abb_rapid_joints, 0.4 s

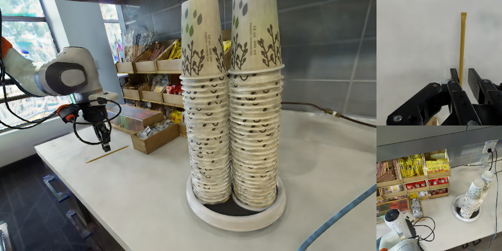R joints 3 -1 17 -145 0 143 29, 431 158 35, 0 1 -100, 16 99 1, 20. Camera 201 -502 341, 67 64 -38, 65 -75 -11
MoveAbsJ [3.1,-1.4,16.7,-144.6,0.4,143.3,29.4], vmax, fine, tool0;
g_MoveTo 20.2;

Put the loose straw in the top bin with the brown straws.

MoveAbsJ [3.2,2.0,16.7,-144.1,-2.0,145.9,31.4], vmax, fine, tool0;
g_MoveTo 20.0;
